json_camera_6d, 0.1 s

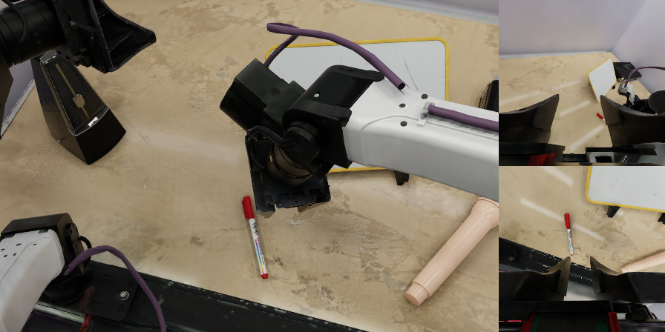R 48 53 648, -9 24 97, 98 -15 12, 41. L -160 -179 589, 70 -51 50, 70 41 -58, 89. Camera 696, 1 -52 -86
{"right": {"position": [0.048, 0.053, 0.648], "rotation": [-0.172, -0.959, 0.227, 0.981, -0.147, 0.124], "gripper": 0.041}, "left": {"position": [-0.160, -0.179, 0.589], "rotation": [-0.088, -0.757, -0.648, 0.705, 0.412, -0.577], "gripper": 0.089}}

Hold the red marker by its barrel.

{"right": {"position": [0.010, 0.076, 0.681], "rotation": [-0.199, -0.924, 0.327, 0.979, -0.171, 0.114], "gripper": 0.040}, "left": {"position": [-0.162, -0.180, 0.590], "rotation": [-0.087, -0.760, -0.644, 0.706, 0.409, -0.578], "gripper": 0.089}}
